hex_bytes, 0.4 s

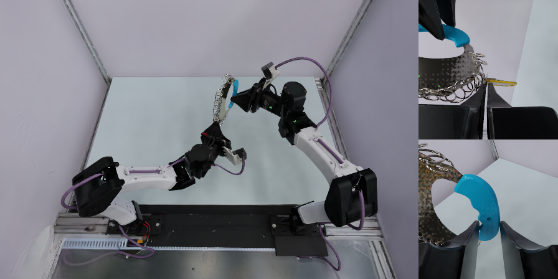R 88 633 558, -81 3 59, 56 33 76, 27. L 21 704 487, 51 2 86, 13 99 -10, 2. Camera 952, -1 85 52, 100 1 0

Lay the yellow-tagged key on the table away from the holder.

82581581D8517DD7D2FFF8088077F87E7860818FFF
